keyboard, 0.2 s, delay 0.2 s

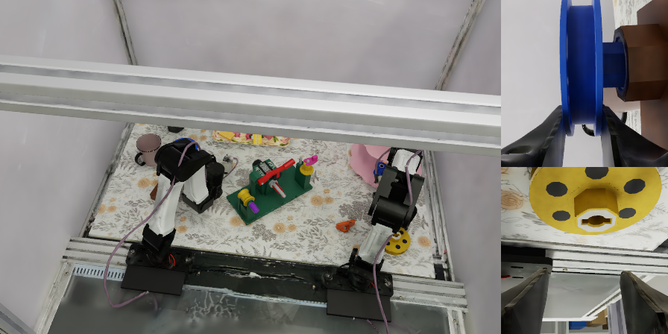R 442 1173 696, 8 97 -23, 99 -5 13, 51. L -225 1177 972, -38 9 92, 4 100 -8, 22. Camera 1262, 0 78 62, 100 0 0

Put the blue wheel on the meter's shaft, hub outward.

R> a25 r13 w6 i2 j4 L> d5 r21 s2 i1 e1 l3 x21
